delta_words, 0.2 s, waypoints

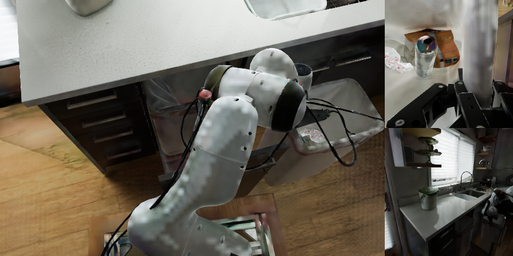R 391 1149 526, 14 98 -15, -96 9 -28, 21. Camera 855, 0 91 41, 100 0 0

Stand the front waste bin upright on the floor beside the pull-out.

R right 12 down 42 away 5 tipaway 2 cw 1 tipright 2 close 20
